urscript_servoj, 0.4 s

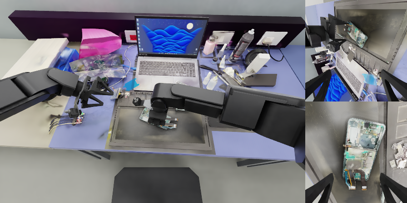R joints -44 15 81 -82 -45 9 79, 466 2 65, 1 1 -100, 98 -22 0, 79. L joints 39 -57 -66 92 -58 -10 51, 491 210 172, 1 -76 -65, -7 65 -76, 86. Torso joints 26. Base. Camera 218 27 616, 50 0 -86, 0 -100 0
servoj([-0.7681, 0.2576, 1.4220, -1.4315, -0.7786, 0.1624, 1.3802]) # right
rq_move(53) # right
servoj([0.6864, -0.9895, -1.1442, 1.6123, -1.0082, -0.1698, 0.8935]) # left
rq_move(35) # left
set_torso([0.026])
set_base([0.000, 0.000, 0.0000])

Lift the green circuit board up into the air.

servoj([-0.7806, 0.2680, 1.4440, -1.4315, -0.8037, 0.1445, 1.3663]) # right
rq_move(54) # right
servoj([0.6719, -0.9899, -1.1477, 1.5799, -1.0522, -0.0438, 0.9245]) # left
rq_move(34) # left
set_base([0.000, 0.000, -0.0007])
